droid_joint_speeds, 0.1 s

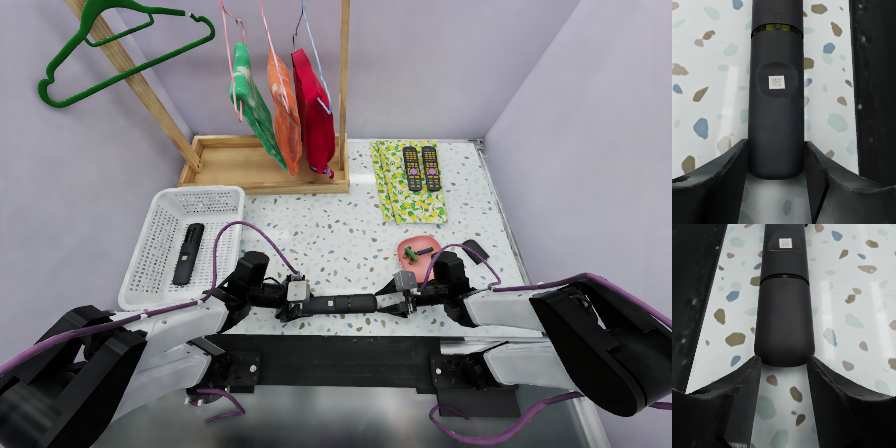R joints 19 91 12 30 -67 -46, 159 -93 25, -6 96 -29, 100 6 -2, 36. L joints -25 79 12 17 53 38, 150 96 21, 0 -89 -45, -99 -5 10, 46. Camera 29 26 703, 47 0 -88, 1 -100 0

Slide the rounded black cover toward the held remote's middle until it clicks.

[-0.01, -0.01, 0.02, -0.07, -0.04, -0.04, 0.57, -0.06, -0.01, 0.01, 0.09, 0.04, -0.01, 1.00]
